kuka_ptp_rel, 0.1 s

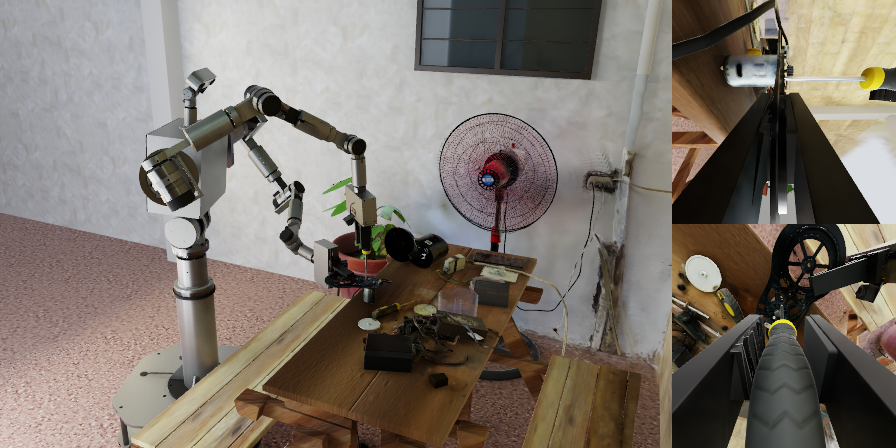R joints 37 93 -68 -52 -5 -57 12, 511 -149 203, 6 6 -100, -42 91 3, 30. L joints 37 97 -11 -57 -107 -44 -38, 463 -104 65, 67 -74 1, -1 0 100, 6. Camera 617 -1835 875, -10 93 -34, 99 11 0

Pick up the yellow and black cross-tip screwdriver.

R: PTP_REL {A1 0.40, A2 0.78, A3 -0.98, A4 -0.61, A5 0.84, A6 0.83, A7 3.64}
R: GRIP(0.0)
L: GRIP(0.4)
